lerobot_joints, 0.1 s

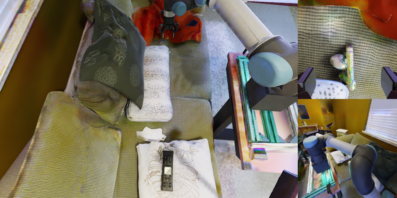R joints -244 -1 48 -123 -86 15, 455 -590 112, -4 24 -97, -98 -18 0, 66. Camera 507 462 1154, 4 -45 -89, -100 -8 0
{"j1.pos": -244.0, "j2.pos": -1.3, "j3.pos": 48.3, "j4.pos": -123.4, "j5.pos": -86.0, "j6.pos": 15.3, "grip.pos": 78}

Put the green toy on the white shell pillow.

{"j1.pos": -244.0, "j2.pos": -1.3, "j3.pos": 48.3, "j4.pos": -123.4, "j5.pos": -86.0, "j6.pos": 15.3, "grip.pos": 77}
